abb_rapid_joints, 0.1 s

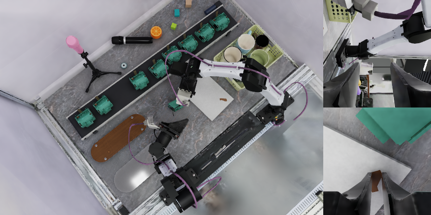R joints 36 133 106 -63 -20 -89, 344 -21 23, -21 30 -93, 82 57 0, 14. L joints -6 85 11 73 64 -90, 217 112 174, 34 -94 -1, 1 0 100, 38. Camera 138 300 1402, 15 -12 -98, -62 -78 0
T_ROB_R: MoveAbsJ [35.7,132.5,105.7,-62.7,-20.5,-88.8], vmax, fine, tool0;
T_ROB_R: g_MoveTo 13.6;
T_ROB_L: MoveAbsJ [-5.7,84.8,10.6,72.8,64.4,-89.6], vmax, fine, tool0;
T_ROB_L: g_MoveTo 38.0;

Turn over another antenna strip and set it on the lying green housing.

T_ROB_R: MoveAbsJ [35.6,131.0,108.1,-67.1,-20.9,-88.9], vmax, fine, tool0;
T_ROB_R: g_MoveTo 11.0;
T_ROB_L: g_MoveTo 37.9;
